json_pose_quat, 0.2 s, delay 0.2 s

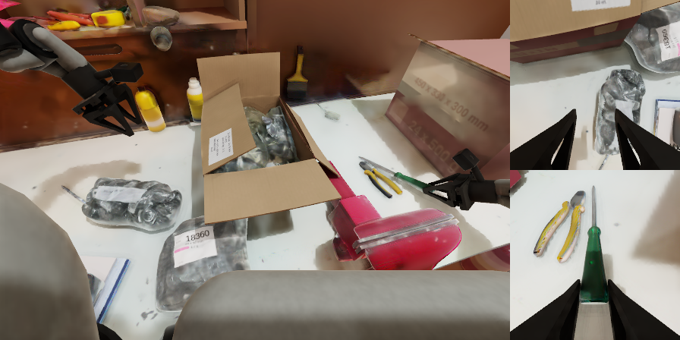R 452 -452 39, 61 46 -65, 59 -81 -1, 31. L 469 343 248, 0 -42 -91, -100 0 0, 45. Base. Camera 63 60 517, 70 0 -72, 0 -100 0
{"right": {"position": [0.452, -0.452, 0.039], "rotation": [0.135, -0.863, -0.281, -0.396], "gripper": 0.031}, "left": {"position": [0.469, 0.343, 0.248], "rotation": [0.150, 0.690, -0.691, 0.152], "gripper": 0.045}, "base": [0.000, 0.000, 0.000]}

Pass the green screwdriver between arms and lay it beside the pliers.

{"right": {"position": [0.455, -0.455, 0.028], "rotation": [0.135, -0.862, -0.278, -0.402], "gripper": 0.000}, "left": {"rotation": [0.150, 0.690, -0.692, 0.152]}}
